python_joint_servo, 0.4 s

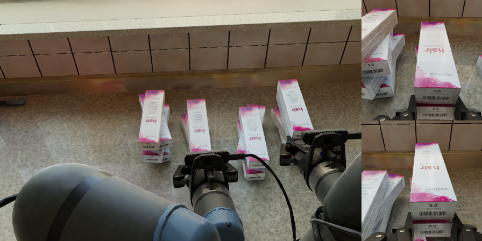R joints -65 -127 -135 51 71 11, 619 -258 83, 89 4 -46, 5 -100 0, 45. L joints -119 -133 -116 33 119 -19, 589 -29 58, 87 6 -50, 7 -100 0, 46. Camera 5 -3 897, 65 2 -76, -2 -100 -4
right.servo_j([-1.129, -2.208, -2.355, 0.886, 1.243, 0.196])
right.gripper.move(0.045)
left.servo_j([-2.083, -2.321, -2.032, 0.577, 2.074, -0.330])
left.gripper.move(0.046)

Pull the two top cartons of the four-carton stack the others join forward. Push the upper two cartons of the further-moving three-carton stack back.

right.servo_j([-1.302, -2.213, -2.364, 0.936, 1.583, 0.000])
right.gripper.move(0.035)
left.servo_j([-2.130, -2.366, -1.890, 0.391, 2.238, -0.485])
left.gripper.move(0.036)
